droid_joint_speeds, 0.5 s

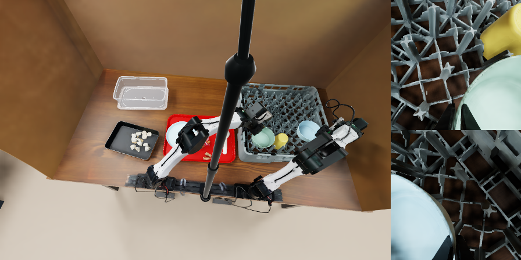R joints -54 110 88 -46 -16 -13, 299 -582 138, 43 -11 -90, -58 -79 -18, 4. L joints -54 133 116 -35 9 -3, 317 -262 135, 21 -59 -78, -83 -53 18, 7. Camera -178 43 992, 47 3 -88, 9 -100 1

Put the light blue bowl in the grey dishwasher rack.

[0.00, -0.01, 0.00, 0.01, 0.00, 0.01, 0.66, 0.01, 0.01, 0.03, -0.03, 0.01, 0.01, 0.66]
